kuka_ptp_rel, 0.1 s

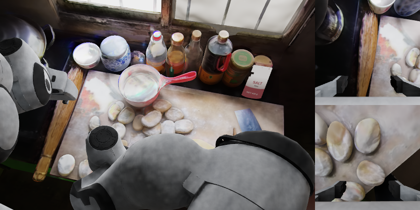R joints 56 32 10 -128 17 164 140, 223 233 47, -11 16 -98, -73 -68 -3, 78. L joints -8 8 32 -149 -10 155 67, 401 455 132, 0 0 -100, 17 -99 0, 78. Camera 85 23 889, 44 9 -89, 20 -98 0

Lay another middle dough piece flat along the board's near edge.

R: PTP_REL {A1 -0.45, A2 -0.51, A3 -1.97, A4 0.89, A5 -3.78, A6 -2.48, A7 -2.11}
R: GRIP(78.0)
